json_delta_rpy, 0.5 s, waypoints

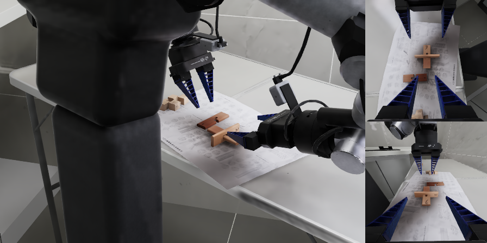R 267 -103 64, 5 98 -21, 100 -5 1, 103. L 276 27 79, -3 -53 -85, -100 5 0, 46. Camera -636 -734 643, 66 60 -46, 67 -74 0

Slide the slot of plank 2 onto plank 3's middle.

{"done": true}
